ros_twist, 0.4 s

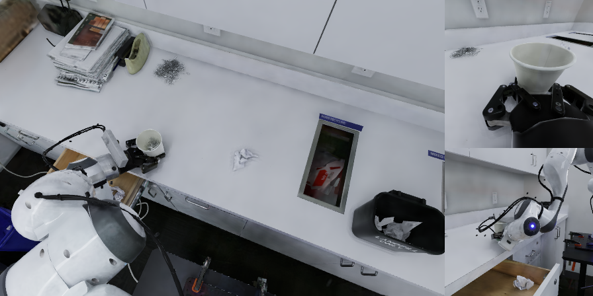R 525 398 23, 77 -54 -34, -57 -82 -1, 69. Camera 220 33 867, 41 15 -90, 33 -95 -1

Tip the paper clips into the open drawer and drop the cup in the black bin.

twist: {linear: {x: -0.037, y: 0.027, z: 0.101}, angular: {x: 0.28, y: 0.15, z: -0.21}}
gripper: {position: 0.069}
